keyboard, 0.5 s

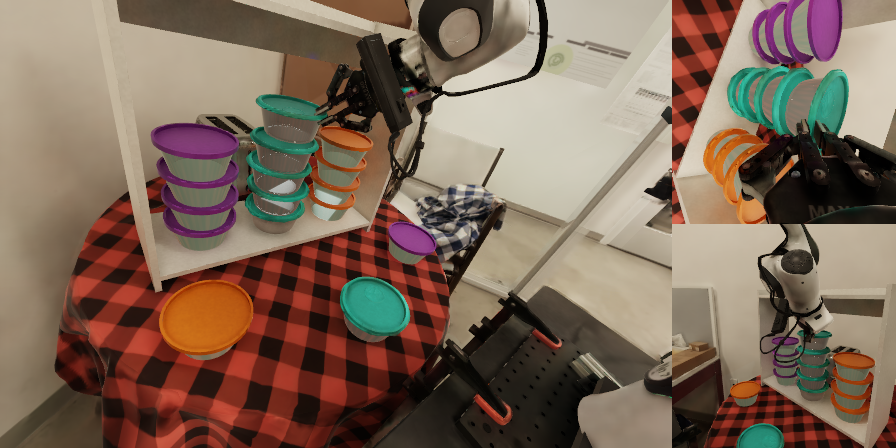R 9 151 586, -69 66 30, -60 -75 27, 13. Camera 494, 13 56 82, 97 -24 0

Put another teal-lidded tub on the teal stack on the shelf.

> d1 f2 x13
